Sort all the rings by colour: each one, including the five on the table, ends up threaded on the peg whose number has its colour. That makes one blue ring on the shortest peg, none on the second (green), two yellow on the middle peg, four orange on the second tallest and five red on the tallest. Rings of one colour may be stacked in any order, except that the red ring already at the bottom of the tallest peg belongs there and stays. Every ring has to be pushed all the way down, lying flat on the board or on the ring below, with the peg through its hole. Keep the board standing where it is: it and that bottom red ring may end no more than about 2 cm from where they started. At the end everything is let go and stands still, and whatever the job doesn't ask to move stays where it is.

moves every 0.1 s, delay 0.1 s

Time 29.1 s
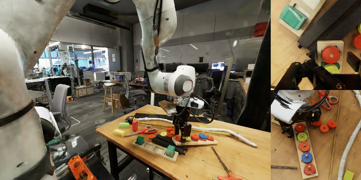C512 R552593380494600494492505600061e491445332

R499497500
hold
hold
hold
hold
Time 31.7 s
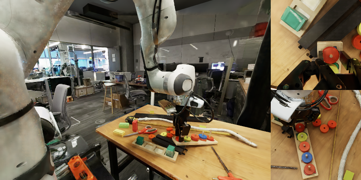C512 R551592380494600495492505600035e490444332

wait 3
R498498498
R495494495499500501490
R495489496
R496485496
R496481496
R496476496
R504472497
R511469498
R524469500
R536470502
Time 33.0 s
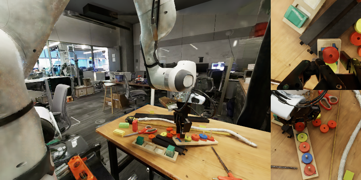C512 R553587380495600495491504600035e489442331

R539474503
R543478505
R545484506498500502490
R548488508498500502490
R538494507498500502490
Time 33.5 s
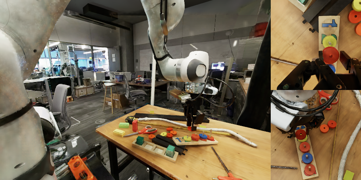C512 R567578381495600495491504600035e491443329

R541496508
R543496509498500501490
R548495510499500500490
R540495508
R537498507
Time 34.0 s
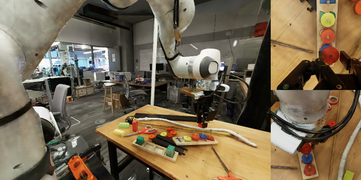C512 R581576383496600495491504600035e497450330

R532500506499500500490
R530501506
R525501505
R518504503
R512506502
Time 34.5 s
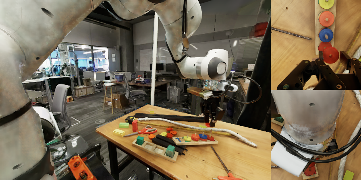C512 R590577385497600496491503600035e501457332

R508508501
R505508500
R505507499
R505504500
R504501498
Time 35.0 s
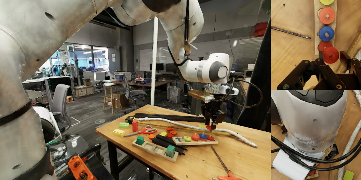C512 R592581385496600496491504600035e503461332

R502499497498500501490
R502498497
R502498497
R502498498
R502498498
R502498499
R502498500
R501498501
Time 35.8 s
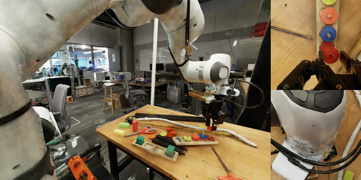C512 R592582384495600495491504600035e503462332

hold
hold
hold
hold
hold
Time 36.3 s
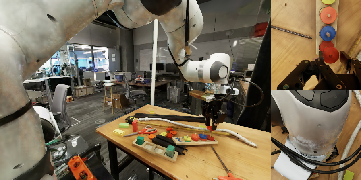C512 R592581385495600494491505599035e503462333

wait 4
R501501499
R502502499
R502502499
R502501499
R502501500
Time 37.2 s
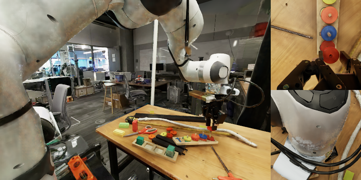C512 R592582384495600494491506599035e503462333

R502500500
R502500500
hold
hold
hold
hold
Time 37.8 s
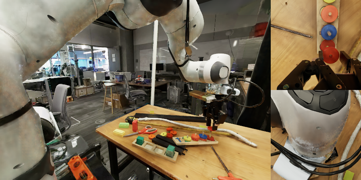C512 R593582384495600494491505599035e503463333

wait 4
R499501502
R499502502
R499503502
R499503502
R499504502
R498505502
R499506502
R499507502
R500510501
R500500500
hold
hold
hold
R499496501
R499492501
R499495502
R498498502
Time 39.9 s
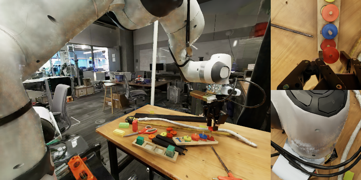C512 R593582384495600494491505599035e504463333

R497500502
R497500501
R497500501
R497500500
R497500500
R497500500
R497500500
R498500500
R498500500
hold
hold
hold
hold
hold
hold
R500500499
R500501498
R500502498
R500502498
R500503498
R500504498
R500505498
R500506498
R501509498
R501512499500500499490
R502512499
R500500500500500500490
hold
hold
hold
R500496500
R501493500
R501495500
R501498499
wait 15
